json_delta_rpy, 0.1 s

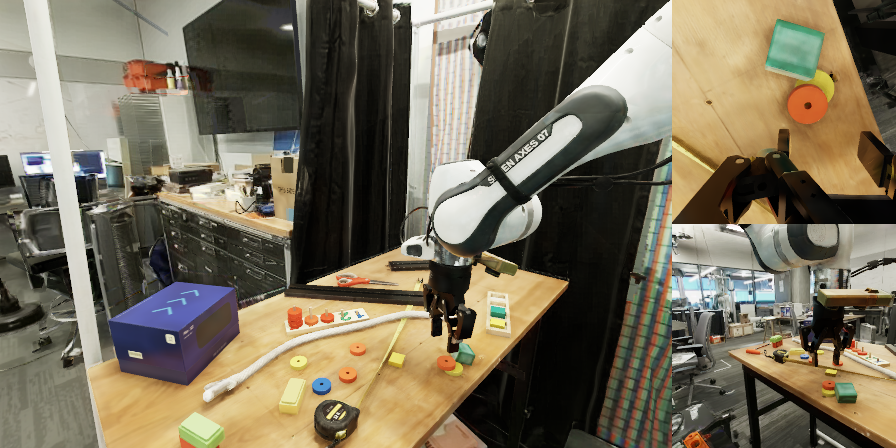R 407 -72 76, -1 2 -100, -88 47 2, 51. Camera 125 469 470, 71 -66 -25, -68 -73 -3

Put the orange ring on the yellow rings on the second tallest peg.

{"arm": {"position": {"x": -0.6, "y": 0.1, "z": -0.4}}}
